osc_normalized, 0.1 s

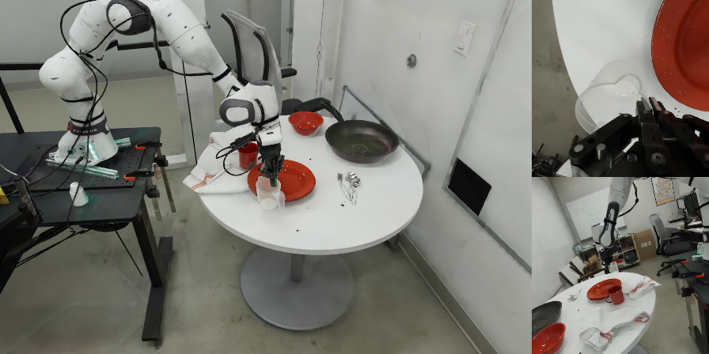R 651 -248 121, 11 -21 -97, 63 77 -9, 5. Camera 544 -1257 911, 6 80 -60, 100 -7 0

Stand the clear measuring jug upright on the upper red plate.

[0.000, 0.000, 0.000, 0.000, 0.000, 0.000, 1.00]
